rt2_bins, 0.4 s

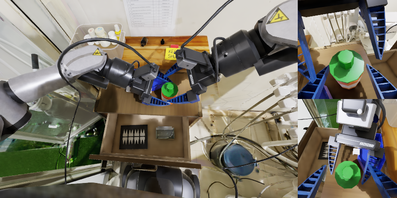R 349 -23 59, -12 75 -64, 99 16 0, 94. L 349 -21 13, -13 -88 -46, -99 14 0, 81. Camera 135 -10 444, 39 13 -91, 10 -99 -9

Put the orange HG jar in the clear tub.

0 129 124 128 129 128 127 207 131 128 128 128 128 129 142
